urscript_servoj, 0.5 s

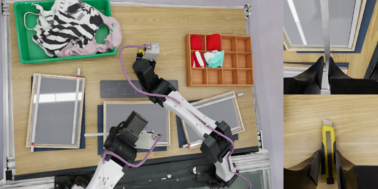R joints 41 142 111 -13 33 27, 512 41 19, 80 0 -59, -1 -100 0, 28. L joints -37 82 62 -62 8 53, 204 158 101, 2 -19 -98, -100 0 -2, 9. Camera 304 199 864, 7 -18 -98, -2 -98 18
servoj([0.7221, 2.4762, 1.9450, -0.2220, 0.5720, 0.4694]) # right
rq_move(180) # right
servoj([-0.6491, 1.4322, 1.0858, -1.0782, 0.1334, 0.9241]) # left
rq_move(231) # left

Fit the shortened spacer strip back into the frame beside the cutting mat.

servoj([0.7237, 2.4882, 1.9092, -0.0909, 0.6205, 0.4401]) # right
rq_move(255) # right
servoj([-0.6508, 1.4321, 1.0858, -1.0841, 0.1326, 0.9205]) # left
rq_move(255) # left
